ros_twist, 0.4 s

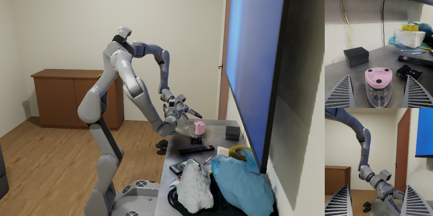R 340 -41 250, 0 100 0, 100 0 3, 119. L 483 109 94, 70 -63 -34, -67 -74 -2, 118. Base. Camera 453 -1831 887, -10 93 -34, 99 11 0

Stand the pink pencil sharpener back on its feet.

right_twist: {linear: {x: 0.000, y: 0.000, z: 0.000}, angular: {x: 0.00, y: 0.00, z: 0.00}}
right_gripper: {position: 0.120}
left_twist: {linear: {x: -0.018, y: 0.011, z: -0.013}, angular: {x: -0.03, y: 0.02, z: 0.03}}
left_gripper: {position: 0.120}
cmd_vel: {linear: {x: 0.000, y: 0.000}, angular: {z: 0.000}}
